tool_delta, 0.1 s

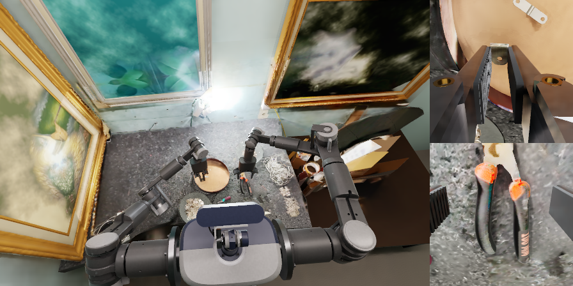R 162 1242 567, 0 100 -8, 100 1 7, 72. L -92 1236 558, 6 99 -13, 95 -2 32, 13. Camera 1290, -1 84 55, 100 1 0

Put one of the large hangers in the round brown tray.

R496501506500500500502 L502499505501501500497
